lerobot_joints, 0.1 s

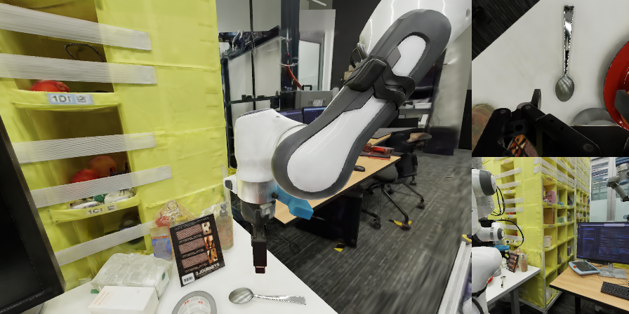R joints 43 5 -2 -138 2 143 -10, 372 326 141, 0 0 -100, -76 65 0, 87. Camera 112 555 490, 79 -55 -27, -58 -81 -6
{"j1.pos": 43.3, "j2.pos": 4.6, "j3.pos": -2.1, "j4.pos": -137.9, "j5.pos": 1.8, "j6.pos": 143.3, "j7.pos": -9.6, "grip.pos": 99}

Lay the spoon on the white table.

{"j1.pos": 43.4, "j2.pos": 3.6, "j3.pos": -2.1, "j4.pos": -138.7, "j5.pos": 1.1, "j6.pos": 142.9, "j7.pos": -9.1, "grip.pos": 100}
